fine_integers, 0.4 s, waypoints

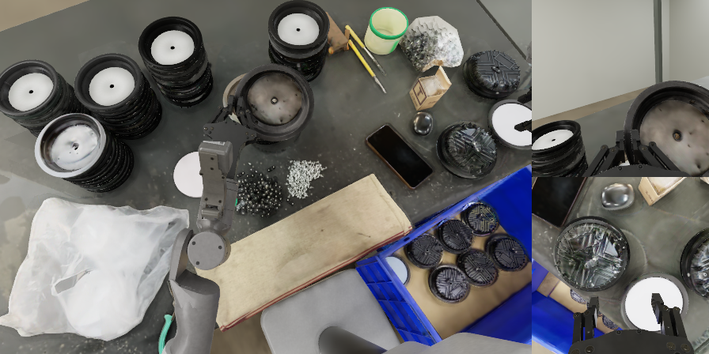R 376 -474 155, 19 20 -96, 73 -69 0, 63. L 577 81 274, 83 -54 16, -54 -84 -2, 8. Camera 267 159 790, 30 -12 -95, -41 -91 -1
37551,-47376,15530,-27616,-11924,-3872,6271,57697,8144,27376,17269,-5368,20355,838

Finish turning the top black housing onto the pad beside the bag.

37552,-47372,15534,-27613,-11914,-3870,6206,53646,8538,29868,14147,-3900,22570,0
